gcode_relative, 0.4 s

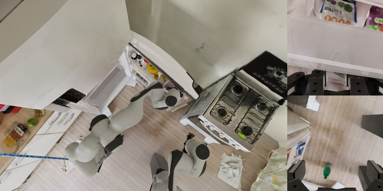R 337 -293 315, 3 1 -100, -100 0 -3, 85. L 691 -124 196, 47 -10 -88, 15 99 -4, 22. Camera 339 8 1475, 17 7 -98, 36 -93 0

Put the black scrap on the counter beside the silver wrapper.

T2 G91 G1 X-0.4 Y0.3 Z-0.5 A-0.2 B0.1 C-0.2 S16.2
